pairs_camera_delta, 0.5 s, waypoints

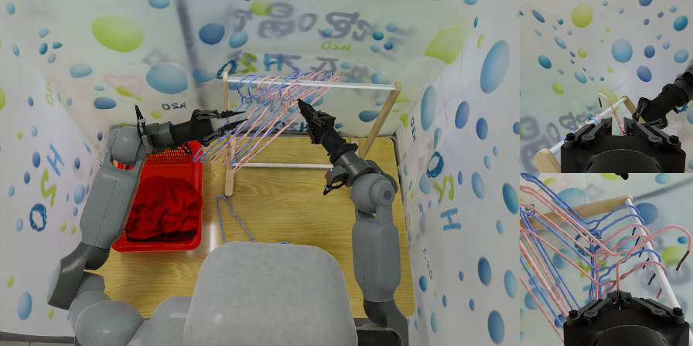R 104 -185 1130, -54 -76 36, 21 -54 -82, 4. L -42 -137 1051, 96 -26 -6, 27 94 21, 19. Camera 1352, 0 -38 -93

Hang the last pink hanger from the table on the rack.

R: position x=+32 y=-27 z=+15 rotation rx=-0.5 ry=+0.1 rz=+0.5 grip=-4 | L: position x=+0 y=+0 z=+0 grip=+1
